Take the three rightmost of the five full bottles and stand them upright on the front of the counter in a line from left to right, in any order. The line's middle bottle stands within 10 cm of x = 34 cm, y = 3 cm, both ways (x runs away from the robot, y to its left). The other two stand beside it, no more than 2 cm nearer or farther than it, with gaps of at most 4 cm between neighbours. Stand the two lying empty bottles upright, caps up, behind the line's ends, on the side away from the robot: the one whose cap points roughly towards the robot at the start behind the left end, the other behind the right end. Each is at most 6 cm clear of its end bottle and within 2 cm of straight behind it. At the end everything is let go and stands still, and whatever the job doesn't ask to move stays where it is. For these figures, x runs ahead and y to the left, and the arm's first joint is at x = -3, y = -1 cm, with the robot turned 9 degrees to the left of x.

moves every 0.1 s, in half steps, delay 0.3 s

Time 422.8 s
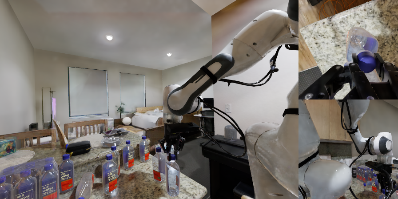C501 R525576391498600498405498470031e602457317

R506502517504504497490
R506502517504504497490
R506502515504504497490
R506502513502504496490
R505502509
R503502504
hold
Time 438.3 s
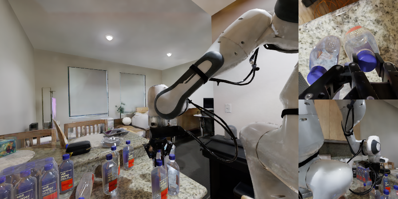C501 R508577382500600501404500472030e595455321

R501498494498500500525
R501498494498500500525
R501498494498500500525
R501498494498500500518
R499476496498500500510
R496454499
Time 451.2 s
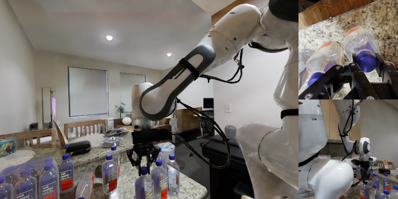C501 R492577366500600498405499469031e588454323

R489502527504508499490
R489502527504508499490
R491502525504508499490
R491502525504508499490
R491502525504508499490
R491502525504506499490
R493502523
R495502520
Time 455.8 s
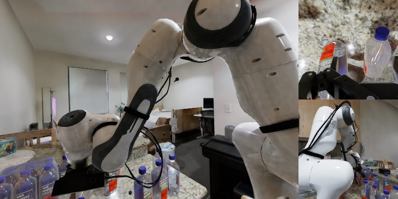C501 R435591372488586550403501476087e534465322

R461504507508502503500
R465502506508502501500
R467500504506502501500
R467500504
R469498504
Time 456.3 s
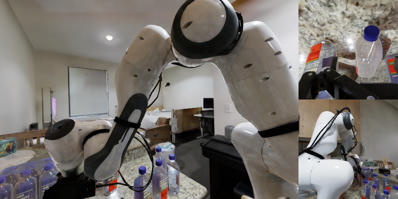C501 R428594373487583554403500476087e527469320

R473498505
R479496503
R486494500
R488492500
R490490499
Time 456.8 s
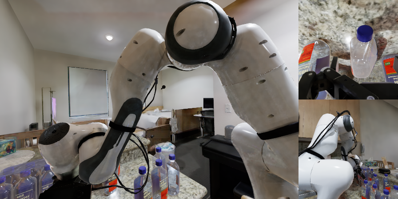C501 R425596374486583555403500476087e524471320

R494490499
R498494500
hold
hold
hold
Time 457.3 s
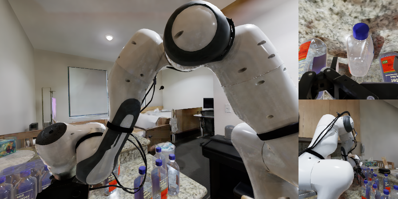C501 R423595374486582556403500476087e524472320

hold
hold
hold
hold
hold
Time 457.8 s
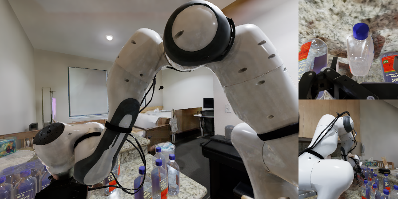C501 R423595374487582556403500477087e523472320

R496522514502492500500
R494546528502484500500
R489562539502482500500
R485566542500482502500
R481560540500486502500
R480542528500488502500
R479532524500488502500
R479526520499490504500
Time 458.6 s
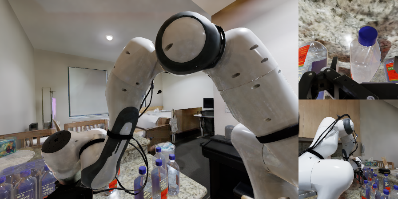C501 R424603379486582555404501474087e519476320

R481524520499490504500
R485524520499492504500
R486522518499492504500
R486522516499492504500
R486522514499492504500
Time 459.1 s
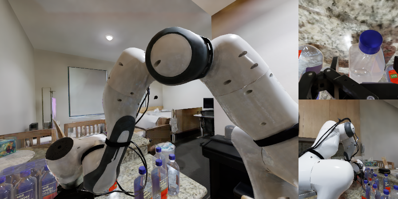C501 R422608383486582556404502472087e515480322

R488520513498492504500
R489514511498492504500
R491510509498492504500
R491506505498494504500
R492504503498492504500
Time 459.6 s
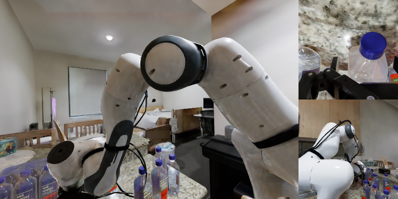C501 R421611385486582556404502472087e513482322

R492504503498492504460
R494506503498492504460
R496506503498494504460
R498506500498498502460
R499504496498500502460
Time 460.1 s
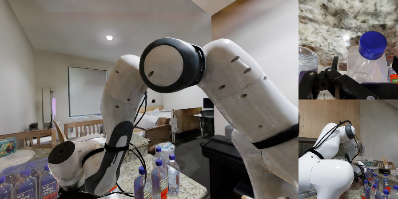C501 R420611385484582556405501470075e513483323

R501502494500500502460
R503502494500500500460
R503502494500502502460
R503502494
R503502494
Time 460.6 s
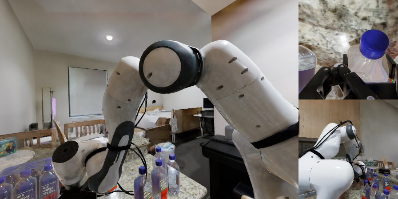C501 R420612386482582555405501468058e512483324

R503502494
R503502494
R504502497
R504480497
R504458497
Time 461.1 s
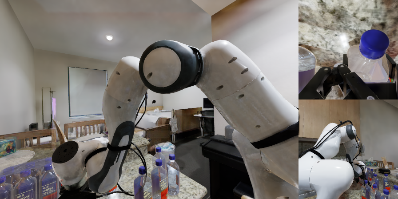C501 R420612386482582555405500469058e513483324

R505430495496500499490
R508404497492502499490
R517388496480506495490
R525380497469510494490
R533380492459512493490
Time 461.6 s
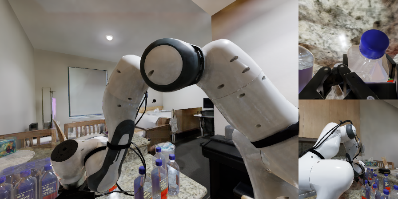C501 R418608384480582554405497469058e515481325

R538384485453514492490
R543390475448512493490
R545398463446512493490
R546404451446510495490
R547408444444510495490
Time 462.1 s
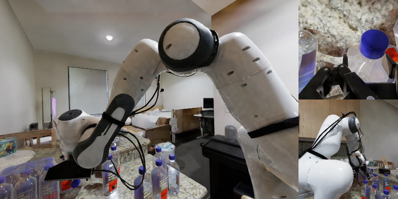C501 R419589383484592535403491480058e526471330

R548416436444510497490
R547420429444508497490
R550424426444508499490
R552428422444508499490
R560430425443508501490
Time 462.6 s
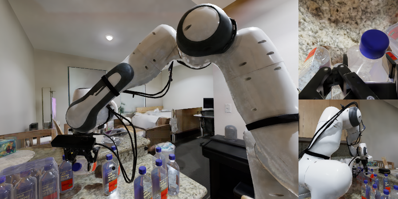C501 R426575374487599505401487494058e536465332

R568432428443510501490
R580440442443510503490
R591446451443510505490
R598458472441510507490
R600468491441510507490
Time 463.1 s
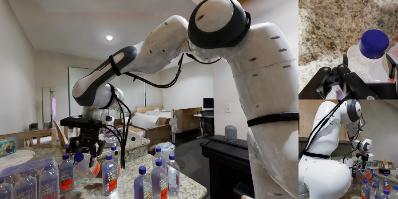C501 R435566364487596475401489508058e544461331

R596480508442510509490
R586488519442512509490
R577494526442512511490
R567498531442512511490
R556504537446512511490
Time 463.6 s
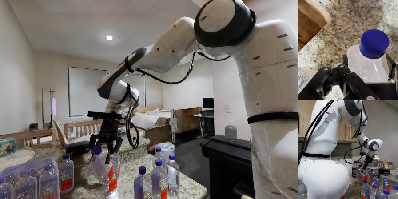C501 R453565365484583447402494521058e550459334

R549510544450510512490
R538512551462506513490
R529514560474502513490
R518518563482500514490
R512518562488498513490
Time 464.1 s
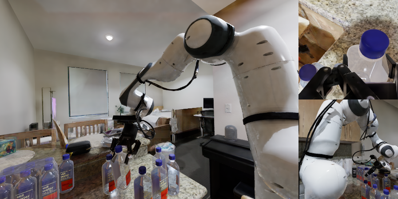C501 R468570372478565427405503532058e549462343

R500508546490498513490
R497510538492496513490
R496512530494496513490
R496514528495496511490
R495510526495496511490
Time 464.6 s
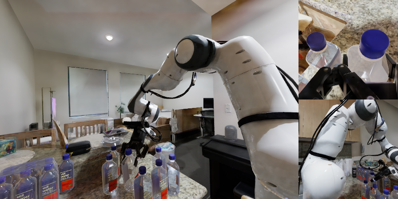C501 R474578382476561425406503533058e546468352

R491508521495496511490
R488504517497496512490
R486500512497496512490
R487500510497498512490
R487500510497498512490
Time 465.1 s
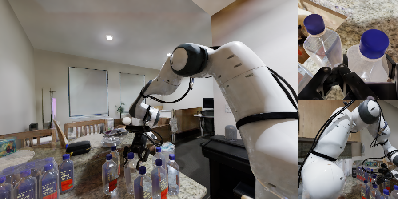C501 R476584385476560424406503533058e543471355

R486500512498498512490
R484500512498498512490
R484494514498500512490
R482490514498500512490
R482486514500500512490
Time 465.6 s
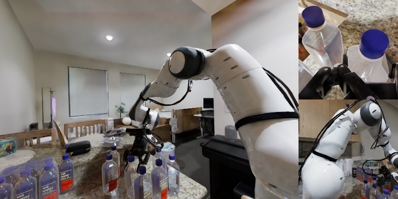C501 R476587384477559423405504532058e542472357

R482486514500500512490
R482486514500500512490
R482484514500500512490
R482486512499500510490
R489490507499500508490
R494492501
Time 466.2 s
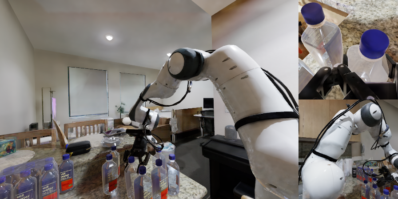C501 R475587385476559423405502531058e542473357

R498496498
R501496496
R502496496
R502496496
hold
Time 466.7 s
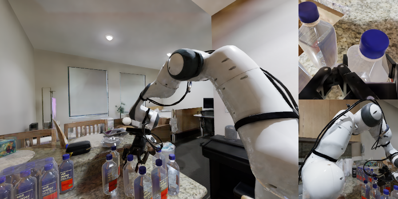C501 R474587386474559423405498531058e541473358

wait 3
R500508500
R500516498
R500520498
R498522500
R498518500500502500530
R496512501502502500530
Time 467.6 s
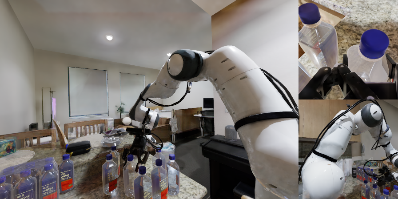C501 R474587386474558423405499531058e541474358

R496508503502502500530
R496506503502500500522
R498488512502500500514
R504472519502500500505
R507448527
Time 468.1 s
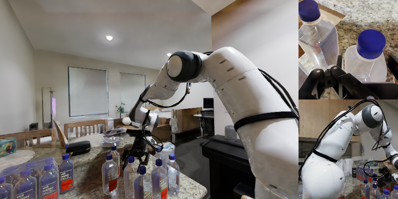C501 R474588385474557422405499531082e541474359

R514430530
R518416533
R522410533
R524408531501500492500
R526412530501500492500
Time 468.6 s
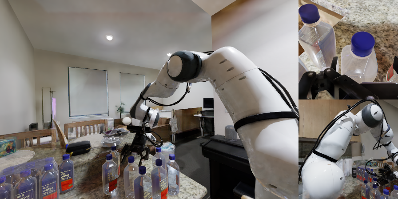C501 R474581390472557423405496531087e542474359

R527420526501498490500
R527428524501498490500
R526452515501498490500
R523472507501498490500
R520488499502498488500
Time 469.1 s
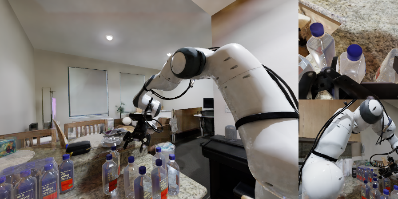C501 R475566397471556423405495532087e545471358

R519496496500498488500
R517496494500498488500
R513496496501500492500
R508496497
R504496497
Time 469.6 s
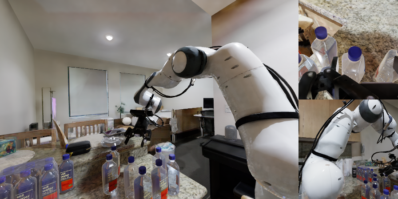C501 R477563398473557423405497532087e546471357

R502498496
hold
hold
R500502498
R500502498
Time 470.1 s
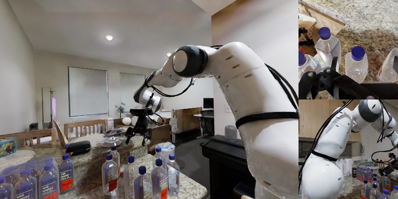C501 R478562398474558423405499531087e547470357

hold
hold
hold
hold
hold
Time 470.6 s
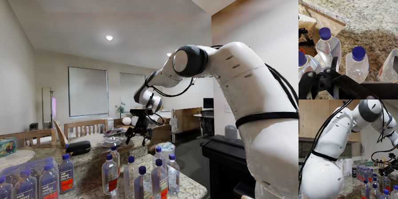C501 R478562398474558423405500532087e547470357

hold
hold
hold
R498504502
R498504502
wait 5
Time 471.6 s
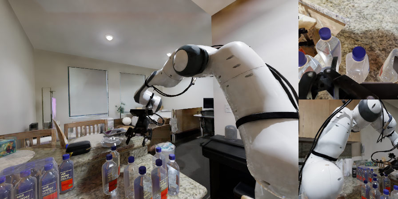C501 R478562398474558423405500532087e547470357

hold
hold
hold
hold
hold
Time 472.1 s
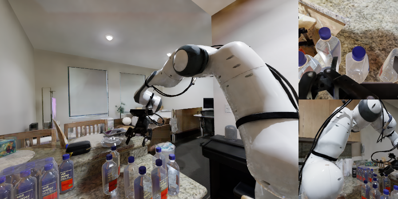C501 R478562398474558423405499532087e547470357

done
